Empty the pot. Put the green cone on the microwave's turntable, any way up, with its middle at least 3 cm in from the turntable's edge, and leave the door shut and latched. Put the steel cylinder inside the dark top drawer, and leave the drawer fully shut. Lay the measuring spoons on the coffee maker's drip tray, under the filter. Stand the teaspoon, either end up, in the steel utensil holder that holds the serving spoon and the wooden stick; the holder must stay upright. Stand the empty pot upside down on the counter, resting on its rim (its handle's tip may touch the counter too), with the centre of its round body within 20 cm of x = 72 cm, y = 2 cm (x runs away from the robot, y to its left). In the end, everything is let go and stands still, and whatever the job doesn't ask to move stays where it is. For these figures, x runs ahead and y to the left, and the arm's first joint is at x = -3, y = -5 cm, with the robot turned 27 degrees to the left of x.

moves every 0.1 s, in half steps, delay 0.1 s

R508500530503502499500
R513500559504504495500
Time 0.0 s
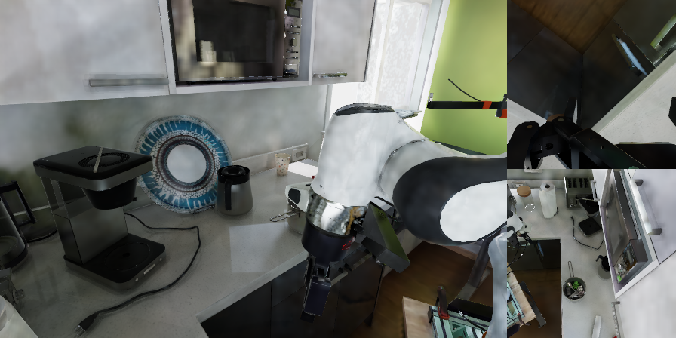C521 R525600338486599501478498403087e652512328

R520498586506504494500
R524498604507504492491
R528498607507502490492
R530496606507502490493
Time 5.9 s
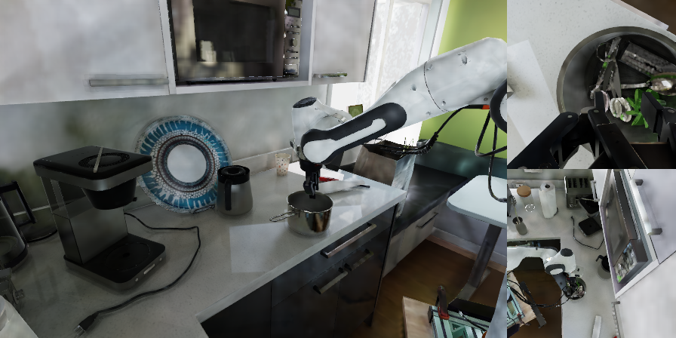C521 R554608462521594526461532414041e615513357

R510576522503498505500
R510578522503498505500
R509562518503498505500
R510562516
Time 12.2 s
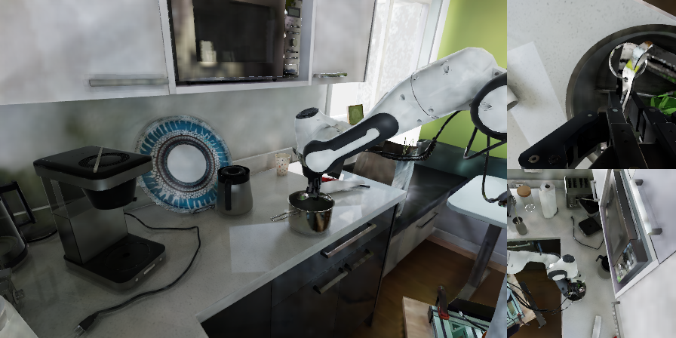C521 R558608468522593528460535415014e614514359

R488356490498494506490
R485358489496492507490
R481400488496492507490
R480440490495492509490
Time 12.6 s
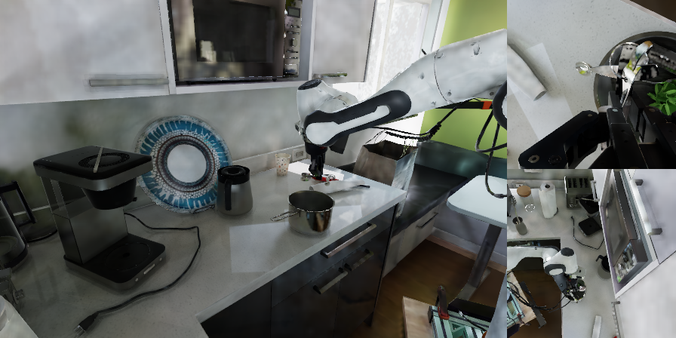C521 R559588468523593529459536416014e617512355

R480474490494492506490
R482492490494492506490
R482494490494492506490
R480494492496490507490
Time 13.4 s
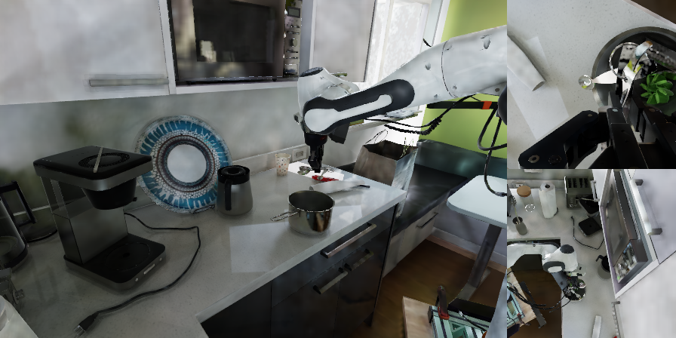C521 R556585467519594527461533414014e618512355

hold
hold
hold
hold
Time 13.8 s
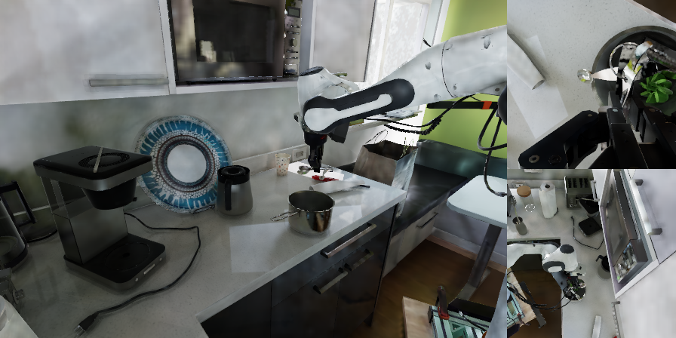C521 R557585467519594527462533414014e618512355

hold
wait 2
R479502479503492505490
R457504457504486508490
R440506435506480508490
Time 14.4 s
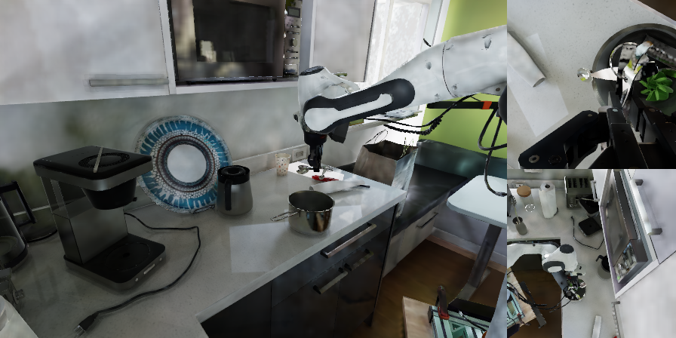C521 R554584466517594529463533413014e619511354

R453506442505484506490
R454506438506482508490
R454506438508480509490
R446508431508478509490
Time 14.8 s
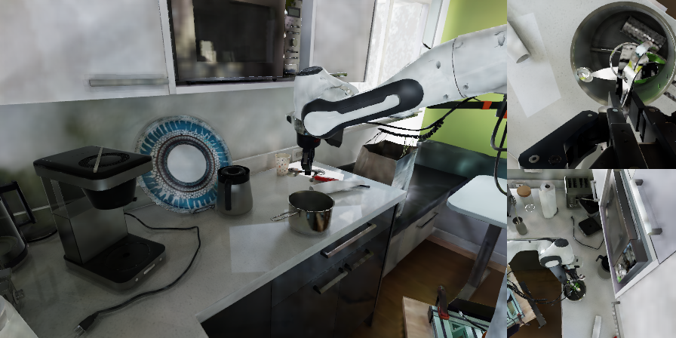C521 R545584458510594533470534411014e621510350

R461508442506484506490
R460508441506482506490
R456508440508480507490
R447510433508478507490
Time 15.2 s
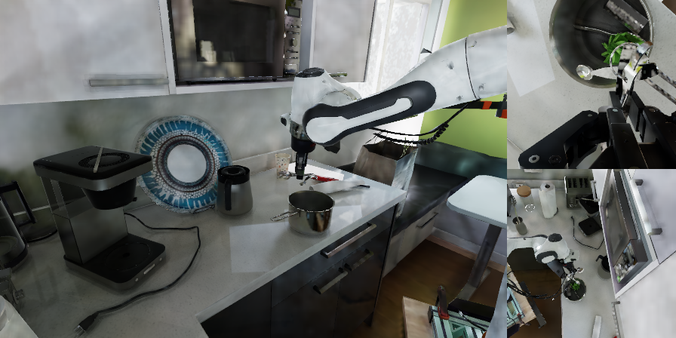C521 R536585450502593536477535409014e624510346

R462508446507482504490
R460508446507482504490
R456506445509480505490
R446508437510476507490
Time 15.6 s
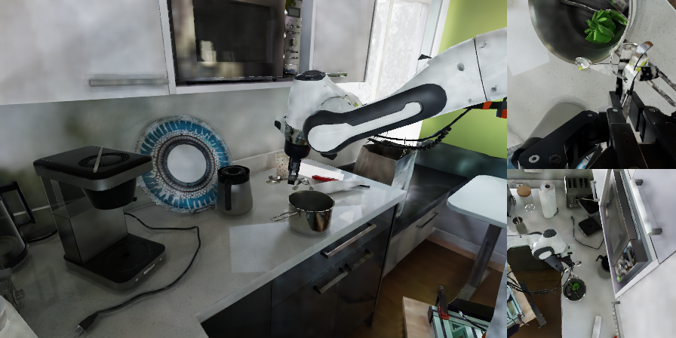C521 R528585441495592538485537408014e625509344

R461508450509482505490
R459508450510480503490
R455508450511480505490
R442510444511476505490
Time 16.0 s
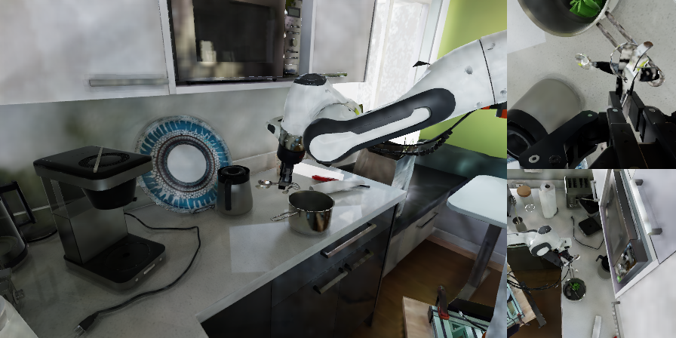C521 R519586433487591540492539408014e626509342

R459510456510482503490
R455512457510480503490
R448512457511480505490
R438514451512476508490
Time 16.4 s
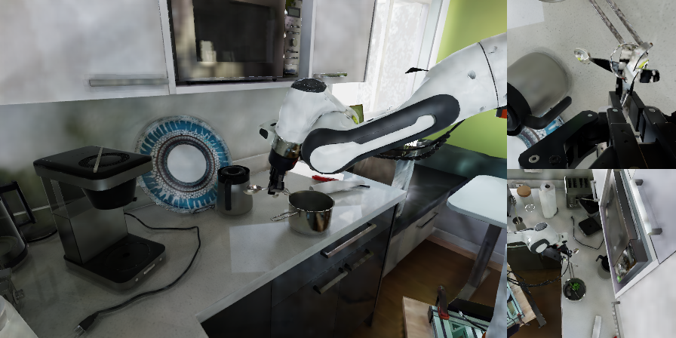C521 R511587426479589541500542409014e626509341

R429520446512474508490
R422524449511474505490
R419528452511474505490
R412532458511474505490
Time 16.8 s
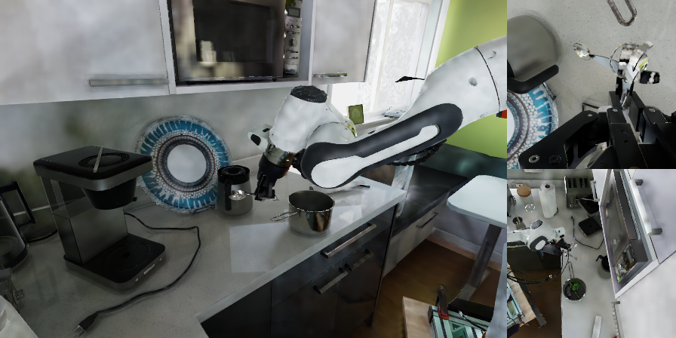C521 R500588417469585542509547412014e624509341

R409534461510472507490
R407536463510472507490
R432528477509480505490
R429528480510482503490
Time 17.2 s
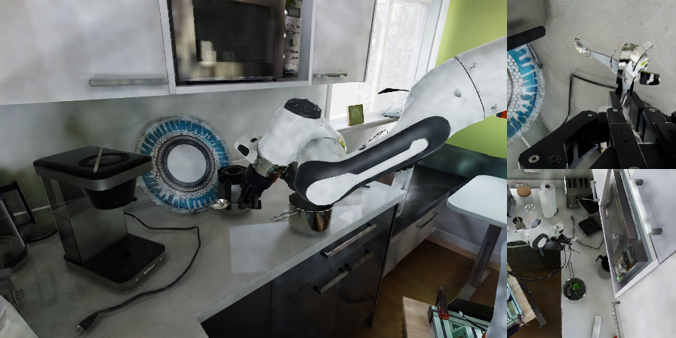C521 R489591411460582541517550415014e619510343

R420526481509480505490
R405528477510476507490
R422526482507482504490
R418532481509480505490
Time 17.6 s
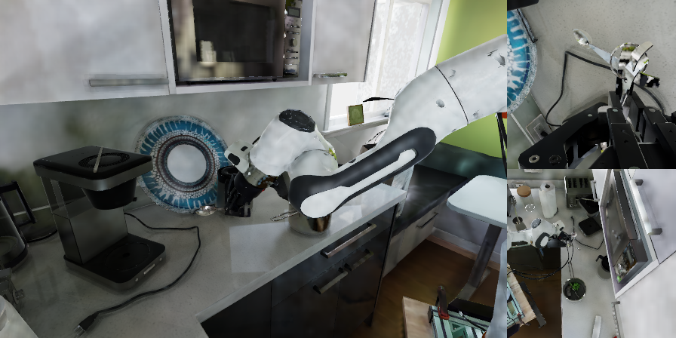C521 R479594407453579539523554419014e614511345

R410532480509478505490
R398532477510476507490
R417530483507482504490
R414532482509480505490
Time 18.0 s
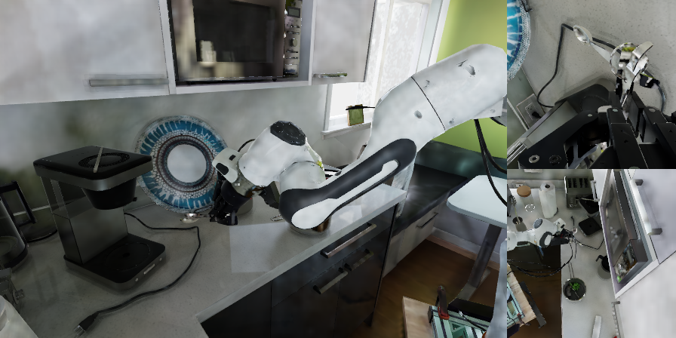C521 R469597403446576537529558423014e607513348

R408532478509478505490
R397534474510476507490
R414530480509480505490
R410534480509480505490
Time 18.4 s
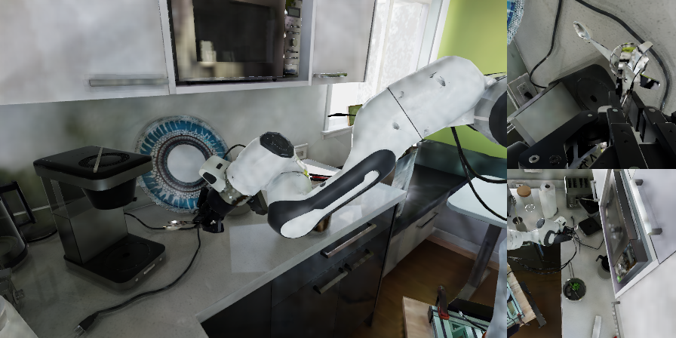C521 R459600400440573533534561428014e599517351

R405536481510480507490
R398538479510478507490
R390544483510478507490
R387550488508480507490
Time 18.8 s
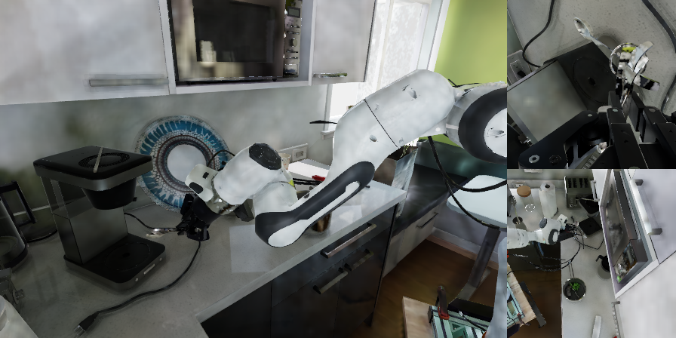C521 R448603396434569529538564433014e591522355

R395546495509482505490
R393550500509484505490
R391550506507486504490
R404546506506490502490
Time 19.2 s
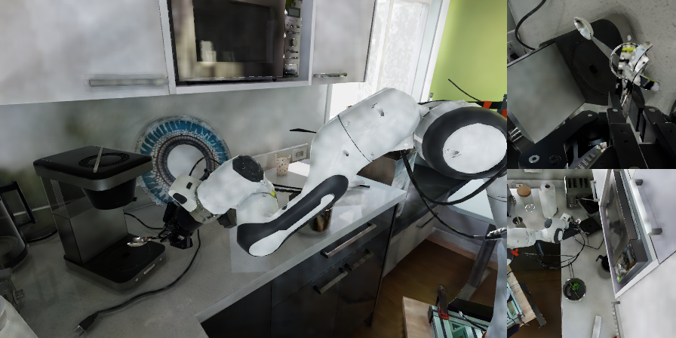C521 R436608396431567527541567438014e582530358

R402550513506492502490
R404552520
R414548521
R420550521
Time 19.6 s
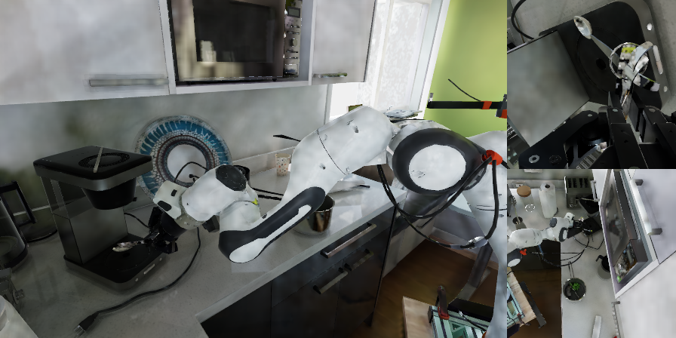C521 R425613399429565526542569440014e574538362

R428546517
R435544515
R442540511
R451536508
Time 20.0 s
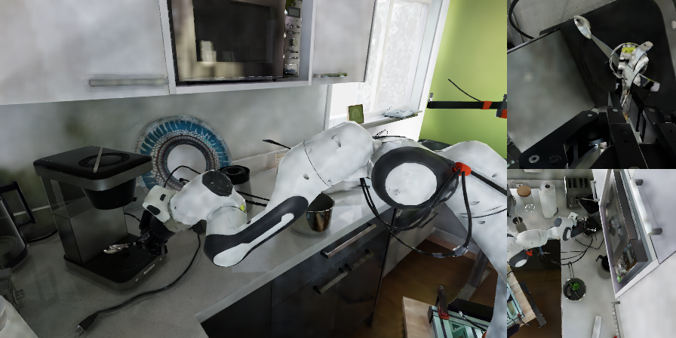C521 R417617402429565526541569440014e569546365

R459536504
R466536502
R471538499
R473538498
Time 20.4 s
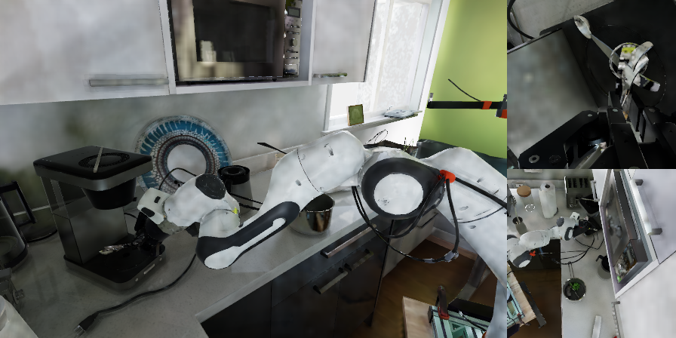C521 R414619403428565526541569440014e566551366

R476538497
R478534495
R481530492
R486526491
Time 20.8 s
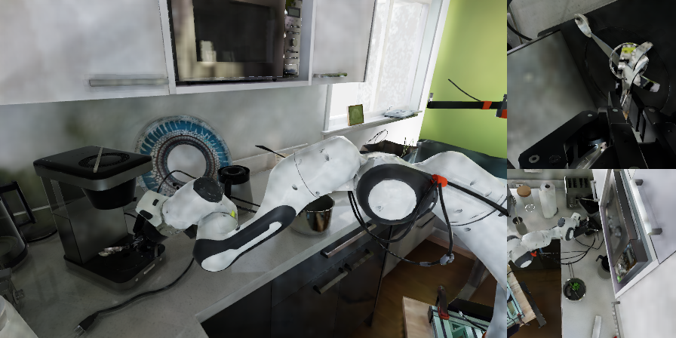C521 R412621404428565526541569440014e565554366

R488524490
R488524490
R490524491
R490524491
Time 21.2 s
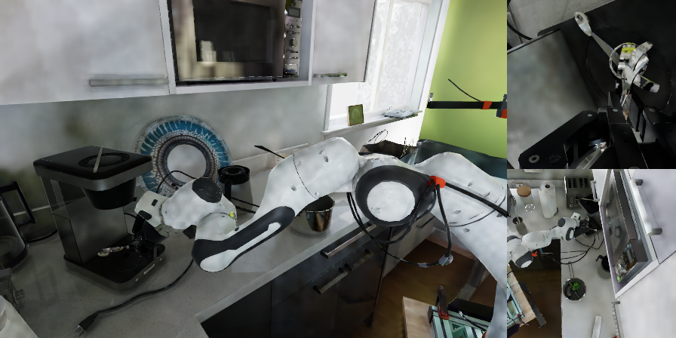C521 R411621404428565526541569441014e564555366

R494524492
R497522495
R503520499
R504516501
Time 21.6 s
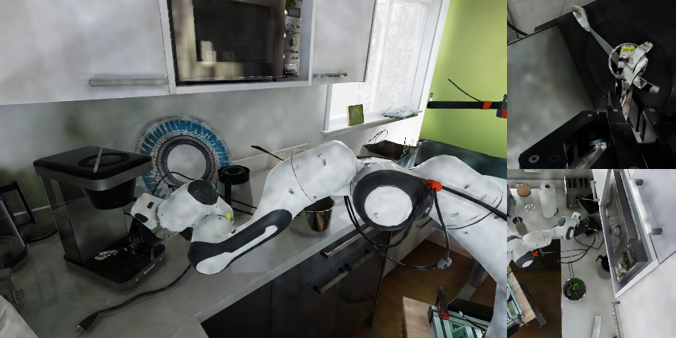C521 R410622402429565526542569442014e563557366

R506512502
R508508502
R507506504
R506504502
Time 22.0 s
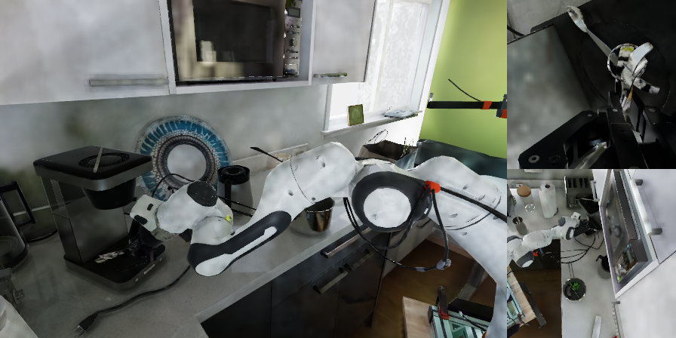C521 R410623402429565525542569441014e563557366

R506504502
R506504502
R506504502
R506504502
R506504502
R506504502
R506504502
R506502502
R506502502
R506502502498502499520
R506502502498502499520
R506502502498502499520
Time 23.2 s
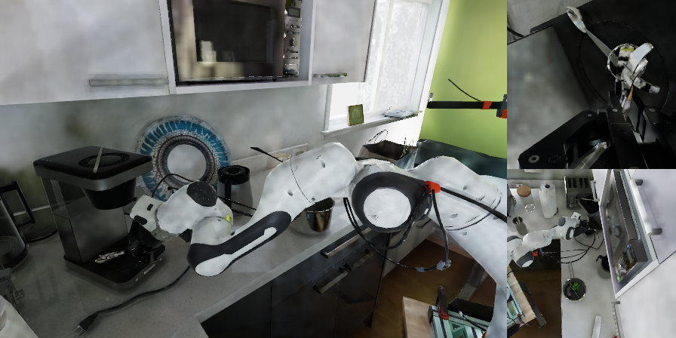C521 R411625403431567526543568440022e563557366

R498486499501500504511
R495476496
R495478494
R495478494
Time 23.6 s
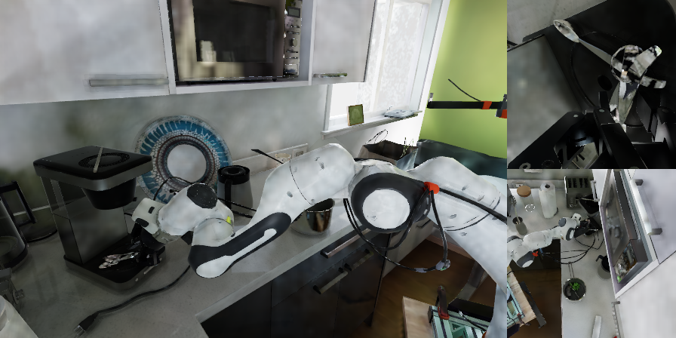C521 R411626403431567526543567440033e563558366

R497478497
R498482499
R499488502
R502496501
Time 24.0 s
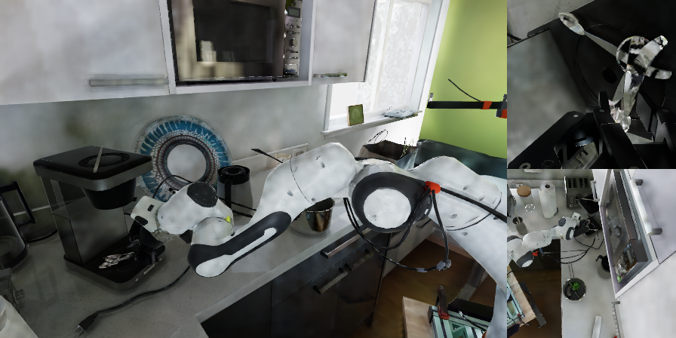C521 R410624403429566526542568440033e563557366

hold
R516490495
R531476489
R556460482
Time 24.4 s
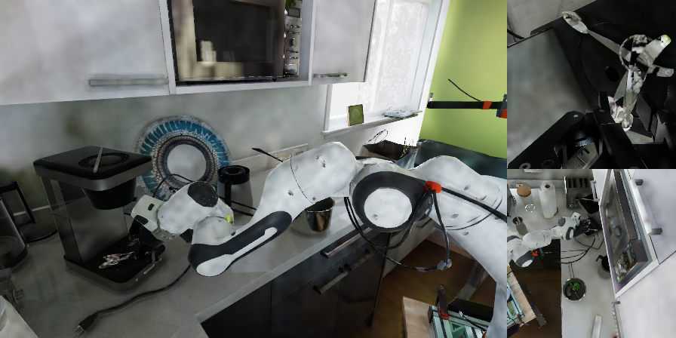C521 R411623402429565526541569440033e564554365

R575446475
R602436467
R624430459
R635424462497502495500
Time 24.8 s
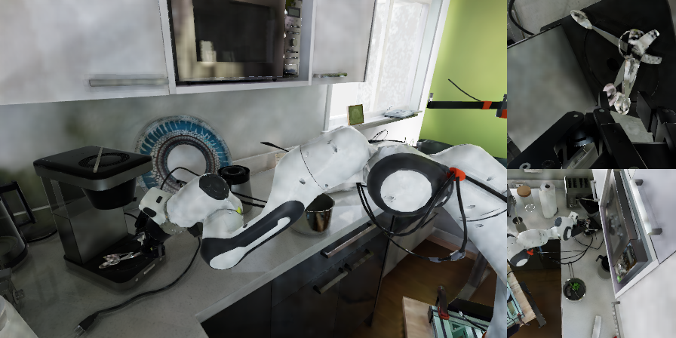C521 R420613399428564526540570441033e571543362

R642420469495504494500
R638414486491506495500
R633412503489510496500
R624406526484514497494
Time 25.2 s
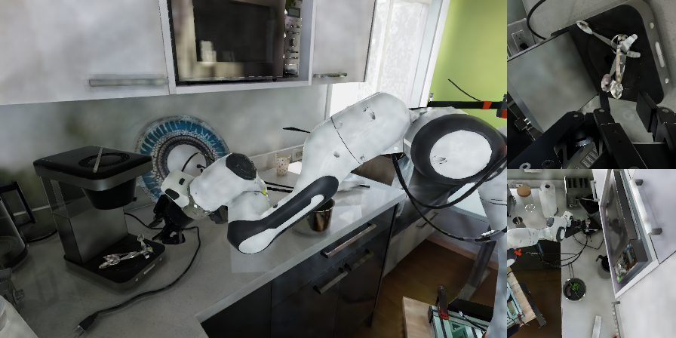C521 R436600398428564527537568436033e585528359

R615406542482514497494
R608404550483514495492
R600402554483514495500
R597400553483514495494
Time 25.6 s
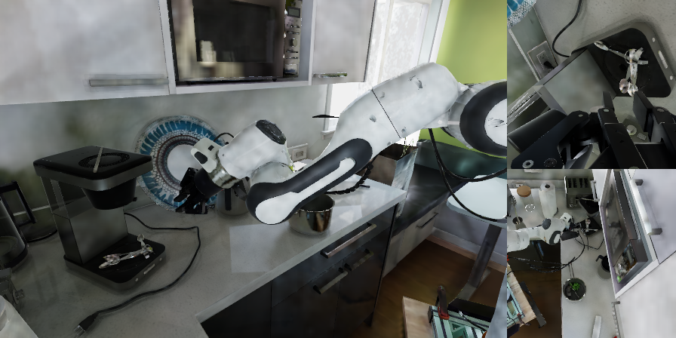C521 R452583409430565528527561426024e600518356

R593400552483514495500
R589398551482514497494
R587398550480514496500
R583396549480512498493
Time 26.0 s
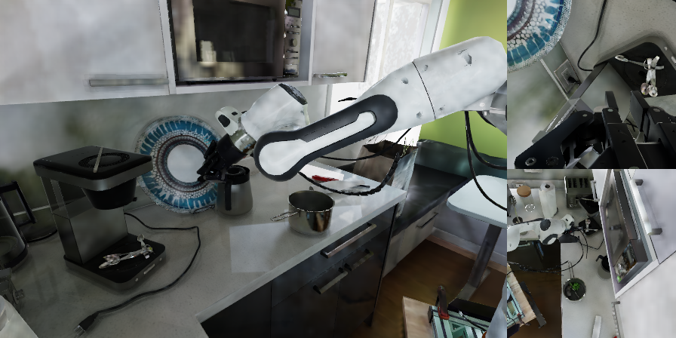C521 R466567421433568530517554417017e610513350

R579394550480512498500
R573388554479510500494
R570388557479510500500
R566386558479510502494
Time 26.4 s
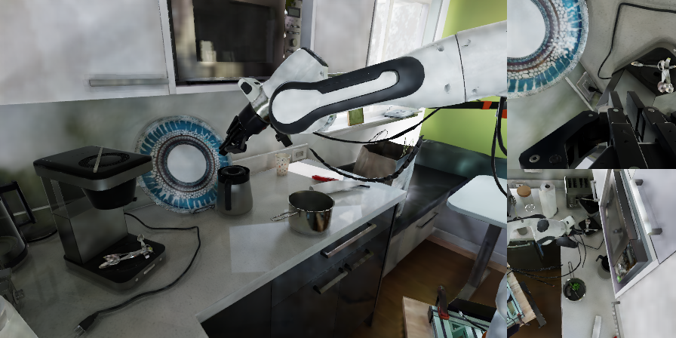C521 R481551431436571531506545411010e617510344

R561388559478510504500
R559390558477510506494
R559394560476510509500
R558400564477508514494
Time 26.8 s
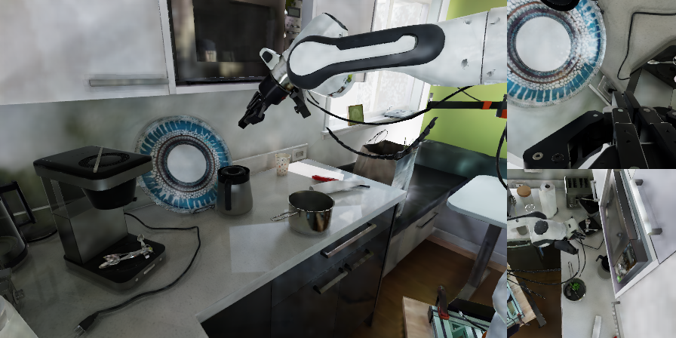C521 R494535443438572532495537407004e620510343

R558404568478508518500
R549420563481504519500
R539432556485502521500
R531442549489498522500
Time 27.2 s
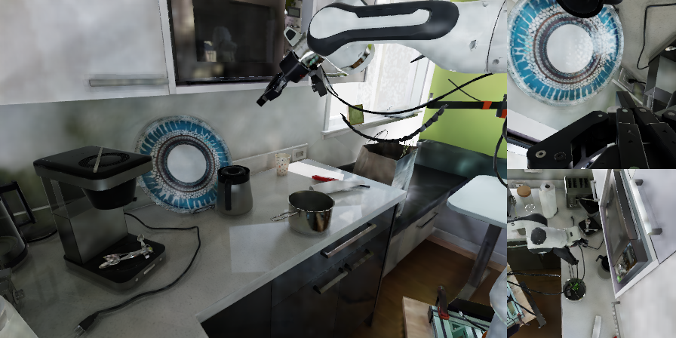C521 R507523455435568532482527405000e622510344

R526450550493496523500
R528454553494494525500
R531456556496494526500
R532458558499494529500
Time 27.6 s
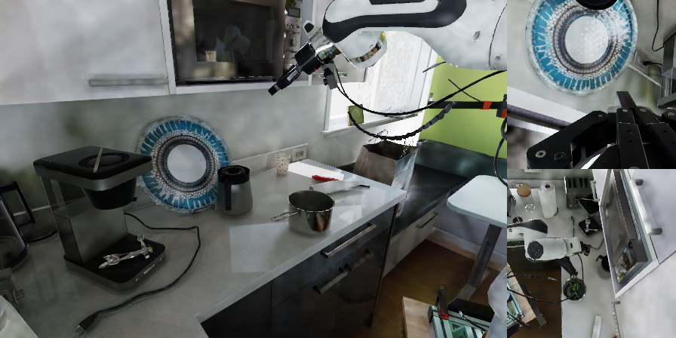C521 R516516464428561533474520406000e623510346

R531460562503494532500
R530462564504494535500
R510474547505492525500
R511478552507494525500
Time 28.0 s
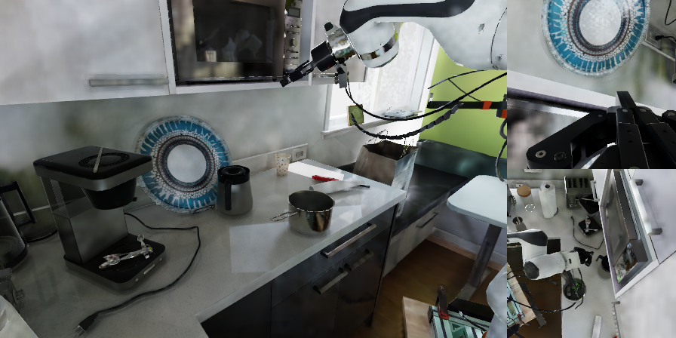C521 R525511474420550534468513406000e625510347

R513478554508494528500
R522474565508496534500
R513482552509496524500
R516482557509498526500
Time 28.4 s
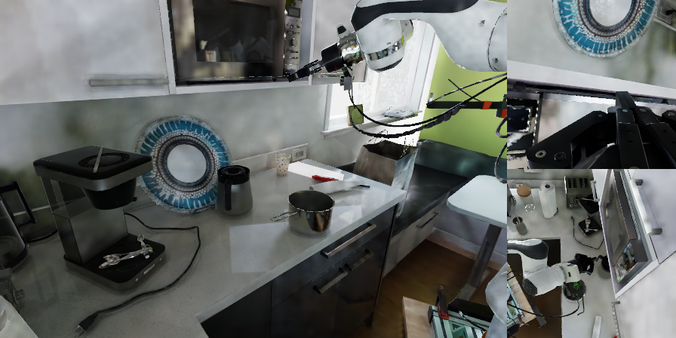C521 R532508481415538536465509407000e625510349

R515478559508498528500
R520472565509498532500
R514478557509498524500
R509480551510496522500
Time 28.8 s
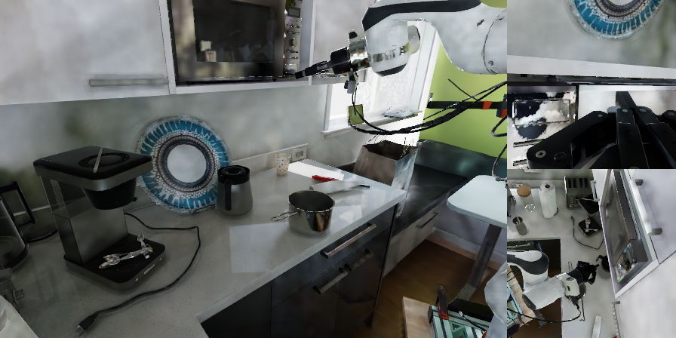C521 R539506489412527539460503408000e626510351

R499478544511496520500
R496474539511494518500
R495476536512494516500
R492476533510492514500
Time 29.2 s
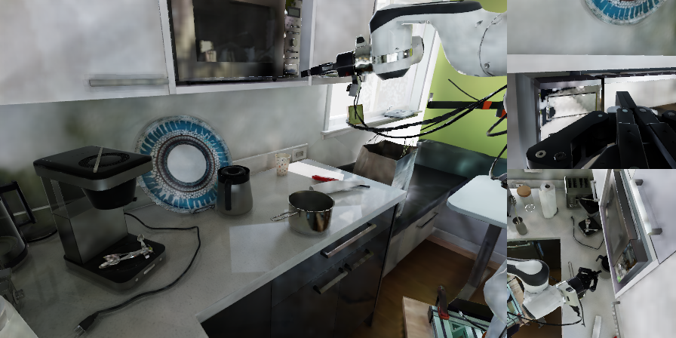C521 R543505494411519542458499409000e626510353

R487478529511492512500
R483480526512492510500
R482480524512492510500
R482480524512492510500
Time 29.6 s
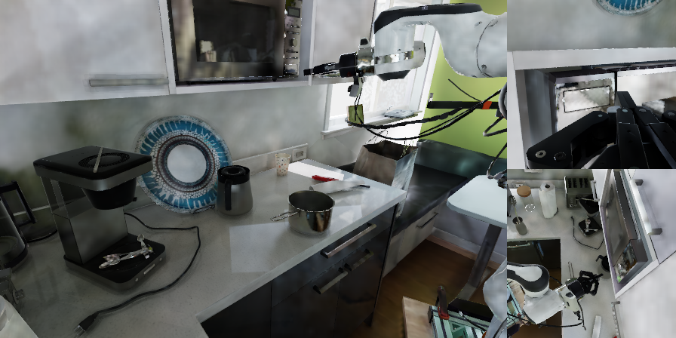C521 R545504497411515543457497410000e626511355

R485480522512492510500
R481482519512490508500
R479484514511490505500
R475484513511490504500
